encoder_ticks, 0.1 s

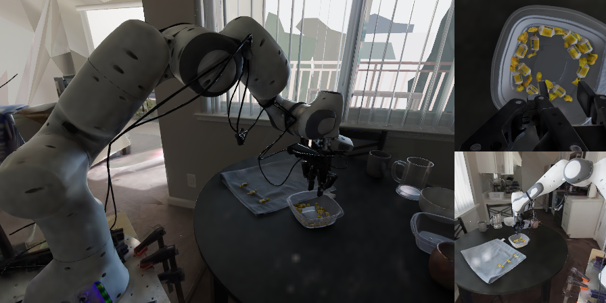R joints -19 44 15 -88 -13 131 7, 701 -84 117, 0 -1 -100, 10 99 -1, 38. Camera 35 -514 601, 51 75 -41, 82 -57 -1
1835,2551,2216,1043,1900,3538,2127,38

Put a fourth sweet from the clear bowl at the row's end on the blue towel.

1824,2564,2219,1068,1911,3521,2111,38
